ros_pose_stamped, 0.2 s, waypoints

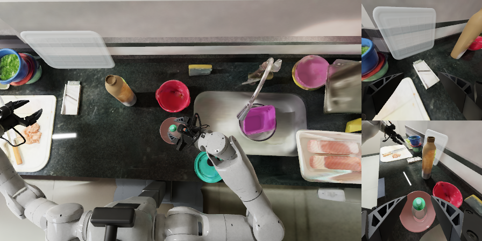R 367 -160 275, 34 69 -64, 91 -42 3, 55. L 463 512 189, 70 -42 -58, -49 -87 3, 90. Camera 242 -198 1173, 17 1 -98, 3 -100 -1
right_pose: {position: {x: 0.3669, y: -0.1596, z: 0.2753}, orientation: {x: -0.758, y: -0.494, z: -0.366, w: 0.219}}
right_gripper: {position: 0.0551}
left_pose: {position: {x: 0.4629, y: 0.5116, z: 0.1885}, orientation: {x: 0.861, y: -0.217, z: 0.441, w: 0.130}}
left_gripper: {position: 0.0898}

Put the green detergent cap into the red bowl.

right_pose: {position: {x: 0.3677, y: -0.1549, z: 0.2508}, orientation: {x: -0.763, y: -0.493, z: -0.355, w: 0.220}}
right_gripper: {position: 0.0548}
